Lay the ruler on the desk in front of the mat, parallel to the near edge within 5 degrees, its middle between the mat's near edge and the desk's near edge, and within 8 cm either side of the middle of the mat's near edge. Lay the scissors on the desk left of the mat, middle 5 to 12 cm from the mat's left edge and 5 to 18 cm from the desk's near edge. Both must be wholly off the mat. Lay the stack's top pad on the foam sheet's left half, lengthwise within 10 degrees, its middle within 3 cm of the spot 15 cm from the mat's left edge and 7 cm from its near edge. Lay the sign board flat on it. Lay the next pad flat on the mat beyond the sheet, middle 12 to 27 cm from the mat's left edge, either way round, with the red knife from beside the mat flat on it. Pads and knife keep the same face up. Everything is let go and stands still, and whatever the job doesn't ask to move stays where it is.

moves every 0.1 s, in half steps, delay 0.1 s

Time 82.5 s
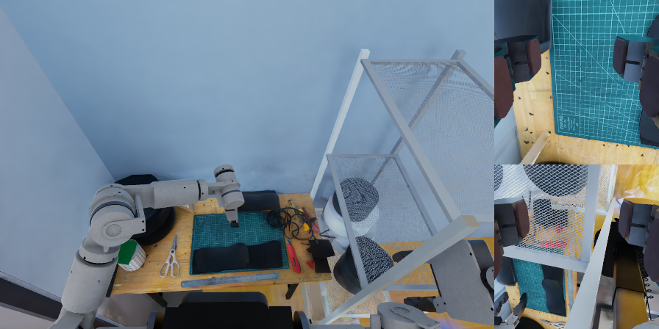C550 R620694305498596527503527404101e630624202 L491769398504598520505520402088e421637331

L509498520504502501500e502518512
L510498516
L510498514
L510498516502502498500
L508500515
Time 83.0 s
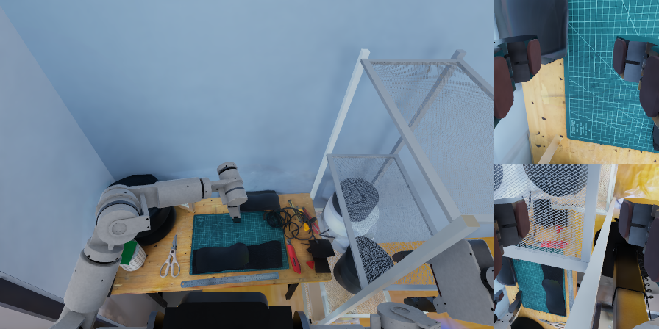C550 R620694305498596527503527404101e630624202 L493769403505597523504523403088e423640333

L506498515504502501500
L506498511
L505498509
L504500511
L505500509
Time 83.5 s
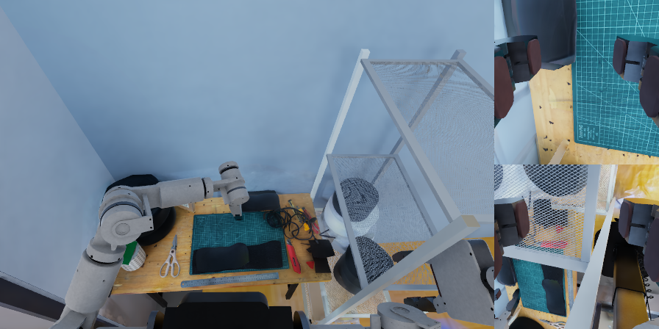C550 R620694305498596527503527404101e630624202 L495768406505597525503525403088e424642333

L505500507502502500500
L503500507e493508507
L503498507e492510509
L503500505
L503500505
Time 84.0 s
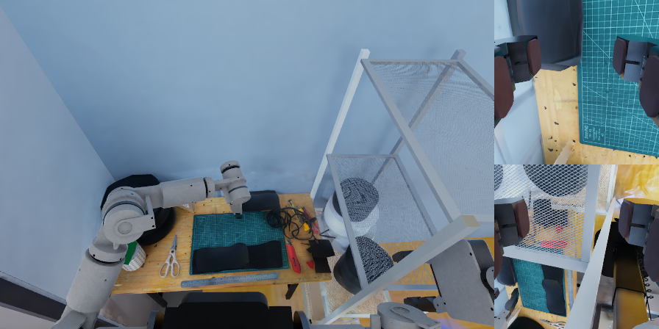C550 R620694305498596527503527404101e630624202 L495768408505597526502526403088e425644334

L503500505502500500500
L501500504
L501500504
L501500504
L503498505
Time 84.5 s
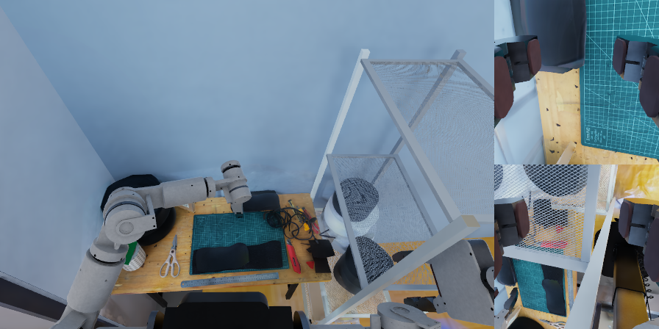C550 R620694305498596527503527404101e630624202 L496768409505596526502526404088e425645334

L501498504
L503500505502502498500
L503500505
hold
L501500504
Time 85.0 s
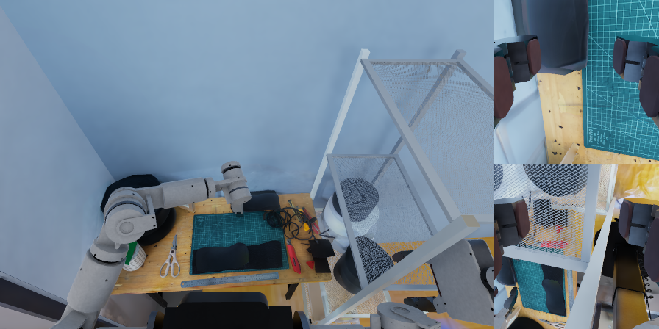C550 R620694305498596527503527404101e630624202 L496769410505596527501527404088e425645335

hold
hold
hold
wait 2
L501508496516500503500
L502516490530498503500
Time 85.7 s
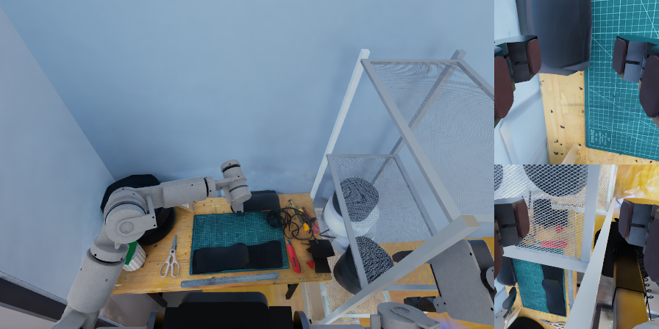C550 R620694305498596527503527404101e630624202 L497769411505595530502530404088e425645334

L495516483534500503494
L494516485536502504494
L499518484536502506496
L503522480534502505500e502558535
L506524479532502503495
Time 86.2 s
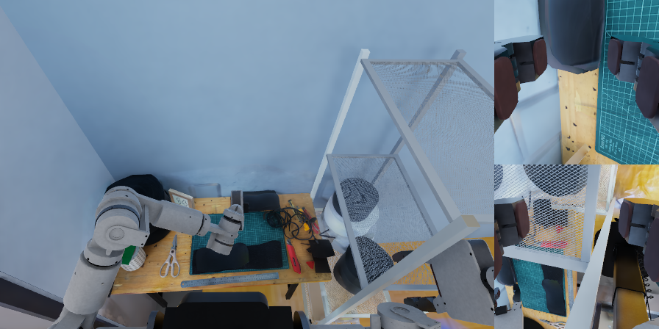C550 R620694305498596527503527404101e630624202 L496772410502580560502560420076e426641331

L504526478532500503500
L504528478532502501496
L506536473531504497495
L503538480530500501496
L502542486530496503500e499782484
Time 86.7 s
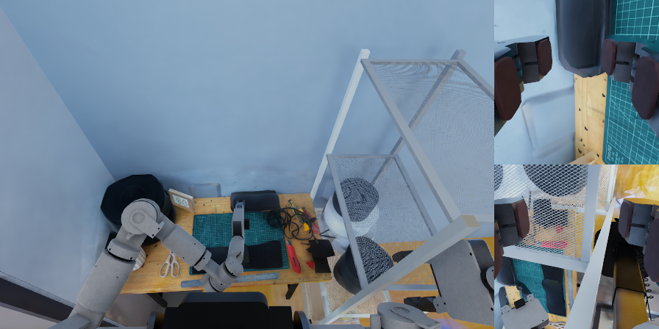C550 R620694305498596527503527404101e630624202 L497775407502556583500583444061e427677342

L499550492522494502500
L494550499516496501500
L496534510516500501500
L498526510514500500500
L499518516506500499500
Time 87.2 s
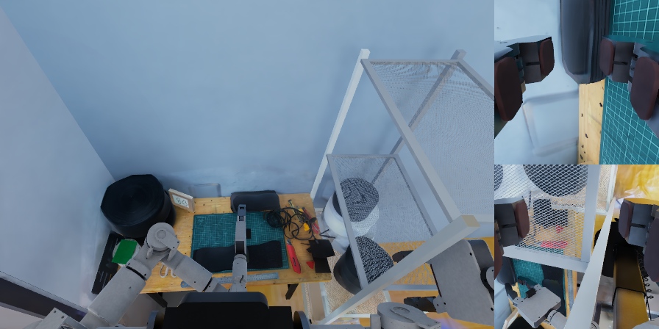C550 R620694305498596527503527404101e630624202 L498783408500537593500593463060e426720337

L498512522
L497504528e502476511
L498502526e504472511
L499500520502500502493
L500506514500500500495
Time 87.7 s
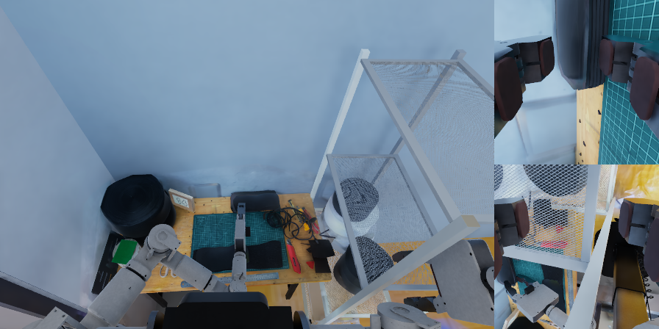C550 R620694305498596527503527404101e630624202 L498787413500537593500593463057e425721337

L499510506500500500490
L500512498500500500489
L501510496500500500489
L498508498500500500488
L500504502500500500487
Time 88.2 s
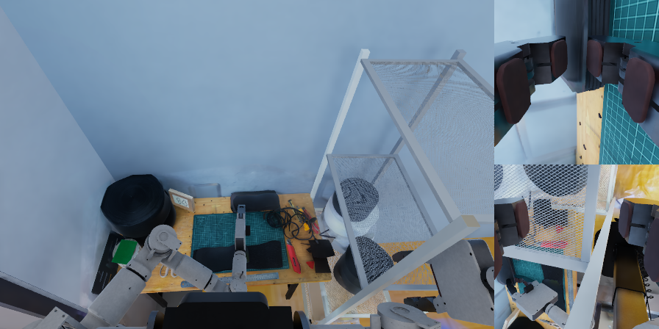C550 R620694305498596527503527404101e630624202 L497788415500536593499593464030e425721337

L501502504500500500488
L501496506500500500495
L499492508500498500490
L499486506
L499484506
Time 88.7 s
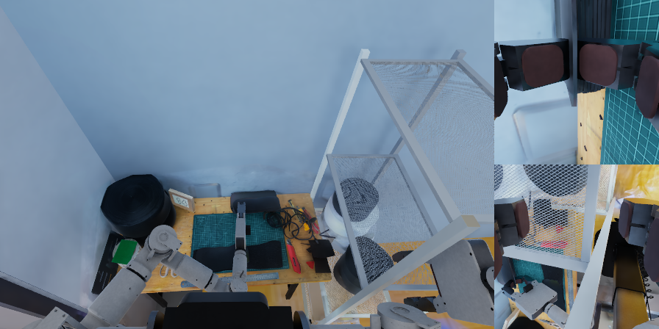C550 R620694305498596527503527404101e630624202 L498787416499536593499593464004e426721337

L499476504e500470512
L500472500e502466512
L502468500
L500472500
L500484500e501478508
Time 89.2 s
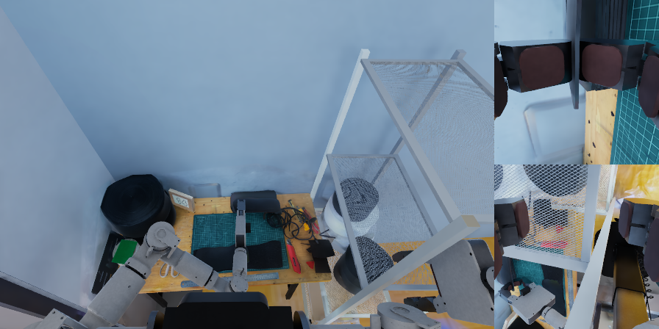C550 R620694305498596527503527404101e630624202 L498782415499537593499593463004e426717338

L502496500e503484505
hold
hold
hold
L501488496492500499500
L499476492482500499500
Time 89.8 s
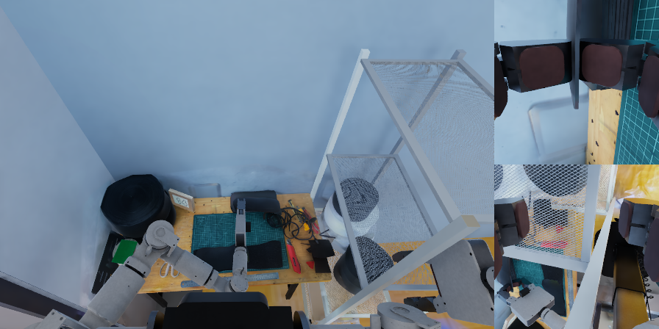C550 R620694305498596527503527404101e630624202 L498781415499538592499592462004e426714339

L501468494480500499500e488432524
L501474496486500498500e496422522
L501470496486500500500
L499470492482500501500
L498456498484502499500
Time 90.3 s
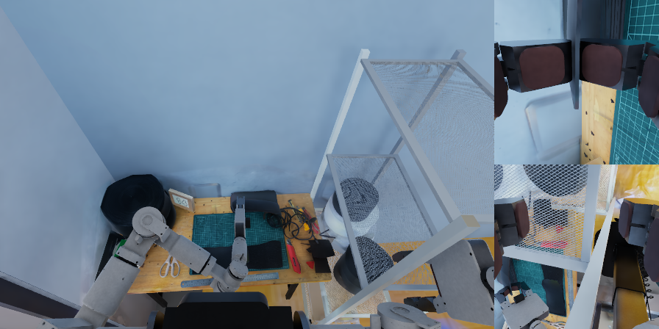C550 R620694305498596527503527404101e630624202 L497776413499554584500584446004e425694344

L498464500490502500500
L490470496490500500500
L486478488486498498500
L484474489486498498500
L483474491486498500500
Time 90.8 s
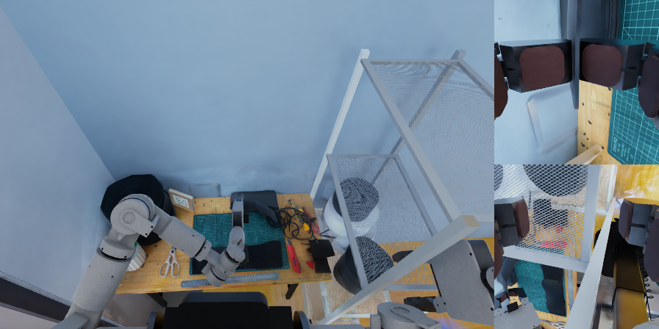C550 R620694305498596527503527404101e630624202 L495771409499565576501576435004e425660341

L489480494490498498500
L487484494492498499500
L482490487488498498500
L480486487488498498500
L480486487488498498500
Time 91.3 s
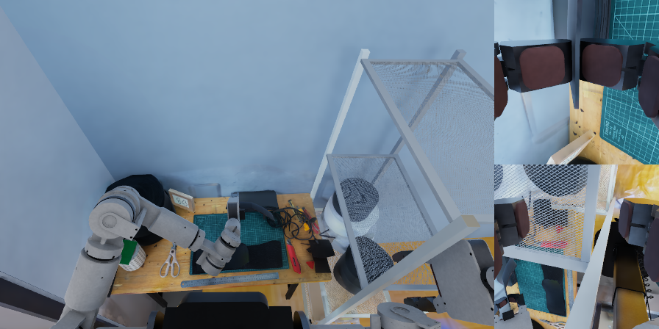C550 R620694305498596527503527404101e630624202 L490767406499574567503567426004e422644335

L480486487488498498500
L487488492492500497500
L487490492492500497500
L480494487488498498500e480470487
L478490486488498498500e481468483
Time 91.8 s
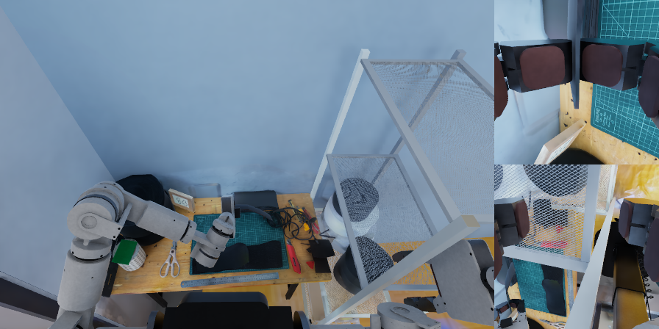C550 R620694305498596527503527404101e630624202 L486765402500580559505559420004e415636333

L478488488488498498500
L478490486488498498500
L487494490492498499500e493474483
L485498493492498499500e496470477
L475498494490500498500
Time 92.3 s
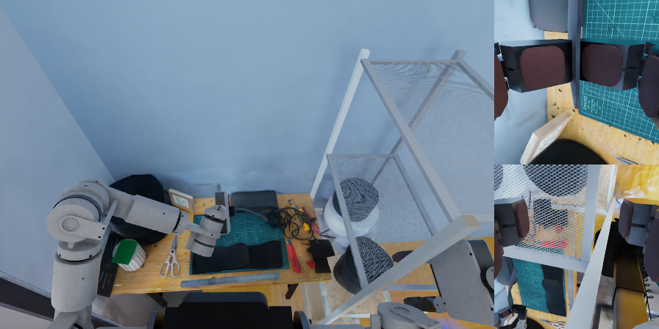C550 R620694305498596527503527404101e630624202 L481764398500586550507550414004e409629330

L473500494488498498500
L475502492488498498500e484482489
L475502490488498498500e489476482
L476498496490498498500
L478504496492500499500
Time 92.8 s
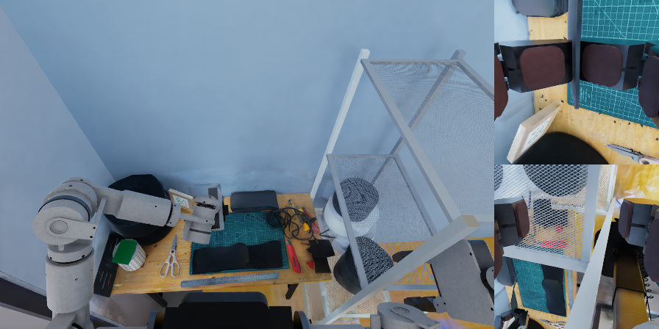C550 R620694305498596527503527404101e630624202 L475764395501591541508541409004e405625327

L476508496492500499500e487490494
L474510496490500498500e493488491
L474508500490500498500
L474510498490498498500
L476510496490498498500e490500500
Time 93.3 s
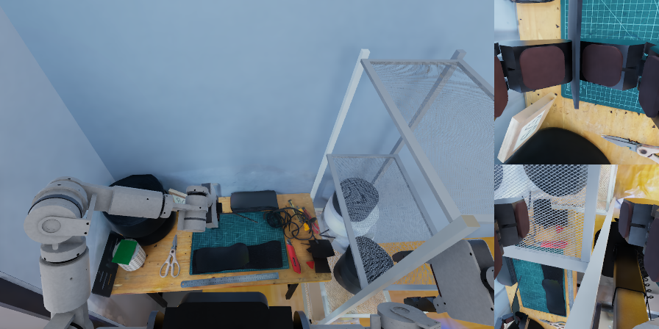C550 R620694305498596527503527404101e630624202 L468766394502594533508533406004e400624327

L476512496490500498500e494496497
L484506501
L488510500496498499500
L484518497494500501500
L482522497494500499500
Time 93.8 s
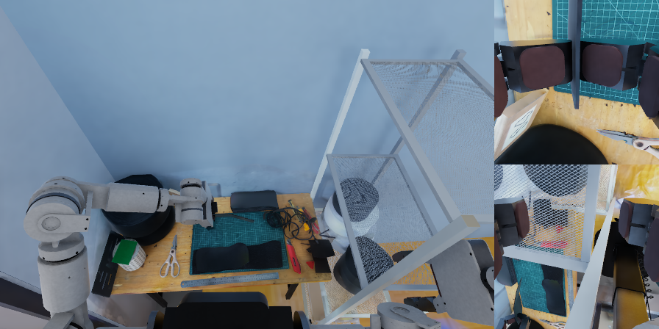C550 R620694305498596527503527404101e630624202 L463769393502596527509527404004e397625327

L486520498494500499500e502500500
L494522499e515496496
L497526504
L498520500
L499512496500500500512
